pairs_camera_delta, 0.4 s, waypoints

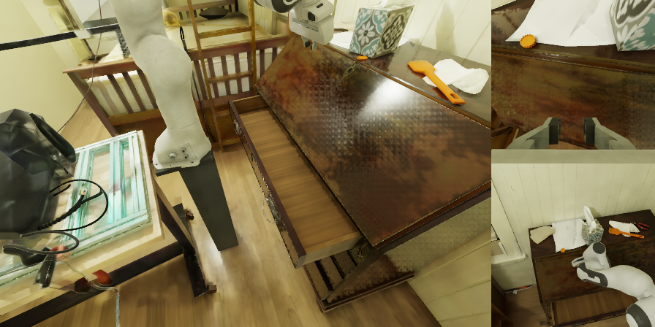R 245 -449 752, 32 50 80, 45 66 -60, 26. Camera 528, -9 -69 -72

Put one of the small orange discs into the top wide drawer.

position x=+31 y=-127 z=+44 rotation rx=+0.0 ry=+2.2 rz=+1.5 grip=+8
